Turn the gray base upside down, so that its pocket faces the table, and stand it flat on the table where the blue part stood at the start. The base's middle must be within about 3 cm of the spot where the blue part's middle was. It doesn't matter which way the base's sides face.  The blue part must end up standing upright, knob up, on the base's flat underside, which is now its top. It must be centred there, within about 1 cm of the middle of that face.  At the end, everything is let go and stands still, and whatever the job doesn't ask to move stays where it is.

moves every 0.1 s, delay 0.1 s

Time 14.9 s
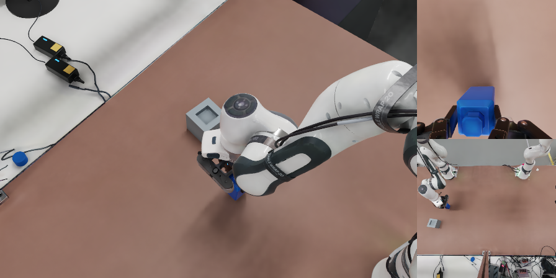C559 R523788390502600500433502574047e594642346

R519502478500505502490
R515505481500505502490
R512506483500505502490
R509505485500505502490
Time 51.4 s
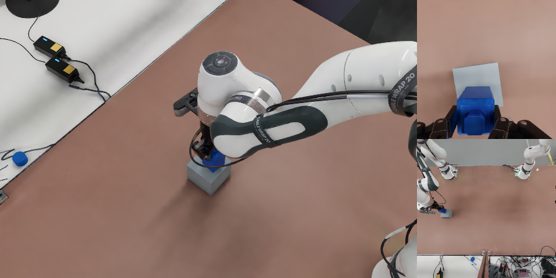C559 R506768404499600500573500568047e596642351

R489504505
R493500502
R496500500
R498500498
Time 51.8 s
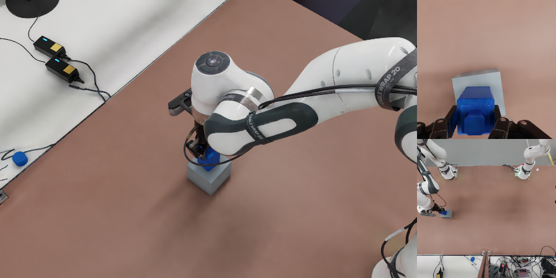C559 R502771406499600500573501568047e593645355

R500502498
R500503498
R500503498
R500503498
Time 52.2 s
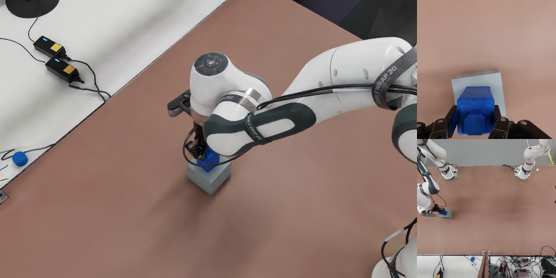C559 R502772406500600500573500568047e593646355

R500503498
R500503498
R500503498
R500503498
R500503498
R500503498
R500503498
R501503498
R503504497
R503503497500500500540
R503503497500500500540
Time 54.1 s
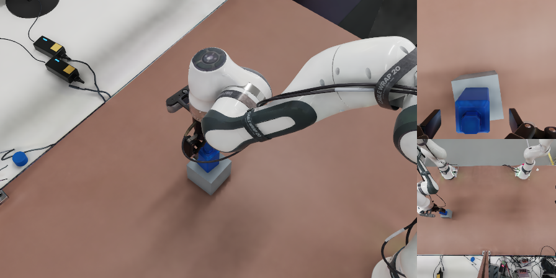C559 R502767408501600501574499567086e593645354

R504440489
R504454488497498501500
R503472488496497501500
R503483488496497501500
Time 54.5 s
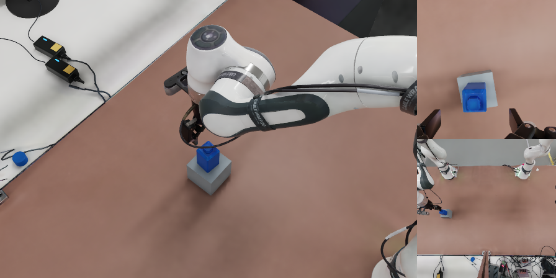C559 R502751408501600503575497566086e597641348

R502489489495497501500
R502491489495497501500
R502491489495497501500
R501490489496498501500
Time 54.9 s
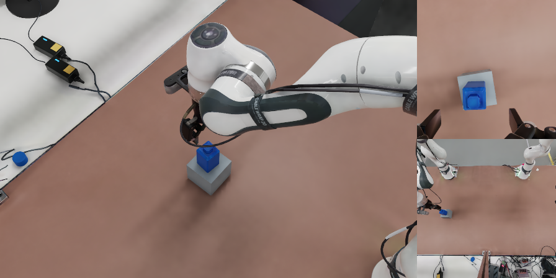C559 R503750408501600503574497567086e598641347

R501490491497498501500
R502491494
R503494497
R503497500
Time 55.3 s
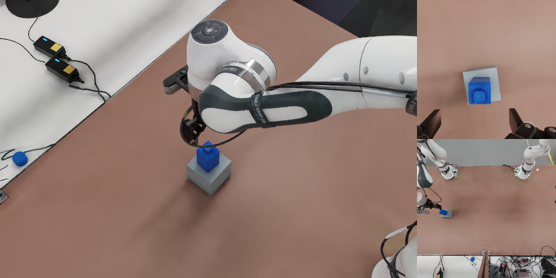C559 R502748405500600500573500568086e598640346

R502501501
R501503500
R501503499
R501503499
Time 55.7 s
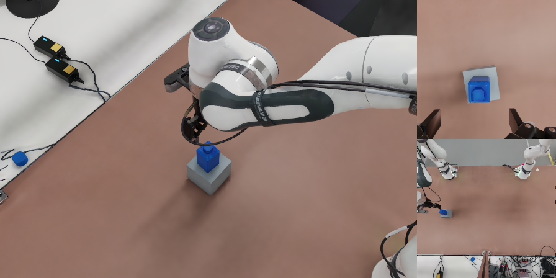C559 R503747406500600500573500568086e599640346

R500503499
R500502500
hold
hold
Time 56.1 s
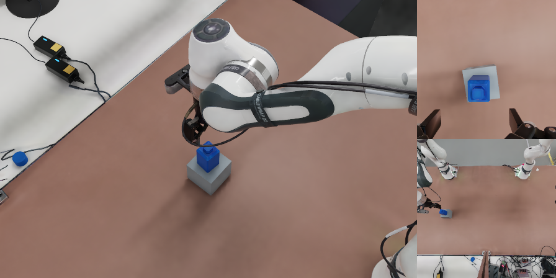C559 R503748405501600499573500568086e599640346

hold
hold
hold
hold
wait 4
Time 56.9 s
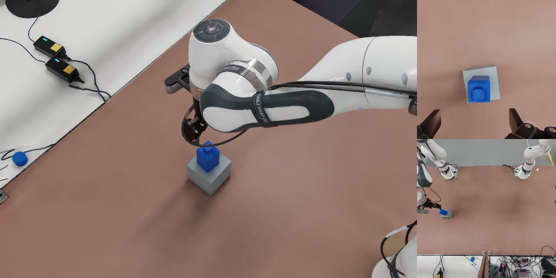C559 R503748405500600500573500568086e599640346

hold
hold
hold
hold
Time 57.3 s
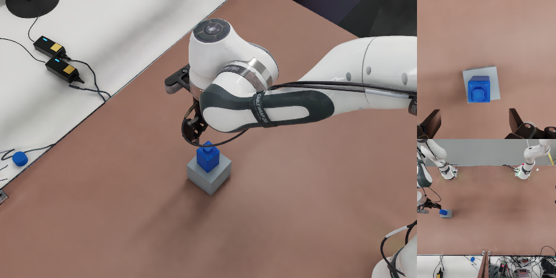C559 R503748405500600500573500568086e599640346

hold
hold
hold
hold
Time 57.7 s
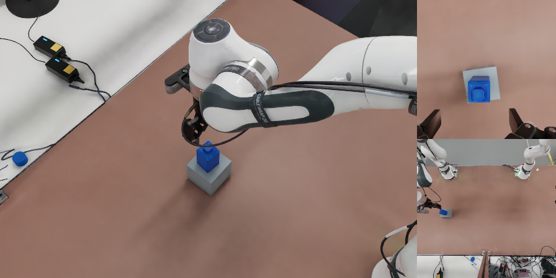C559 R503748405500600500573500568086e599640346

hold
hold
hold
hold
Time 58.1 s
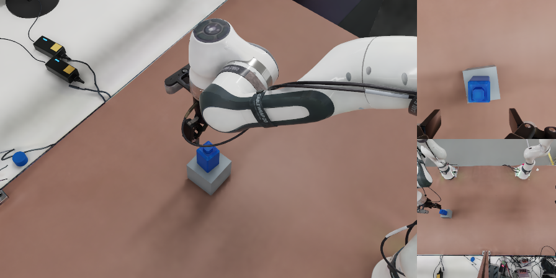C559 R503748405500600500573500568086e599640346

done
